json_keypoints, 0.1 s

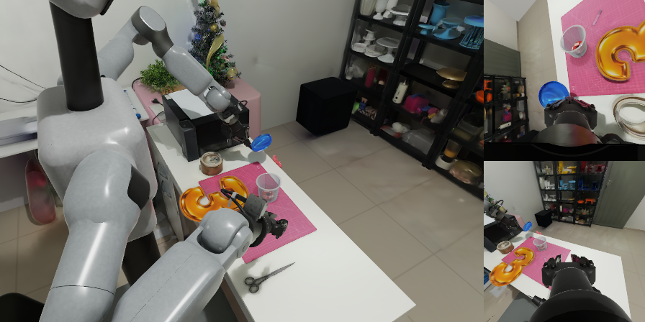R 374 -244 255, 70 35 -62, 45 -89 -1, 33. L 561 252 105, 45 -20 -87, -87 13 -48, 1. Camera 20 -681 926, 36 68 -64, 88 -47 0
{"right": {"points": [290.1, -286.5, 329.5, 361.9, -220.3, 255.0, 385.6, -267.7, 254.5]}, "left": {"points": [507.7, 275.9, 209.5, 551.9, 253.2, 99.8, 570.6, 250.4, 110.0]}}

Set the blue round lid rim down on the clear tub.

{"right": {"points": [307.3, -266.4, 339.0, 377.1, -196.8, 265.6, 402.6, -242.0, 265.4]}, "left": {"points": [491.2, 265.5, 210.3, 544.7, 236.5, 106.4, 561.1, 233.7, 117.5]}}
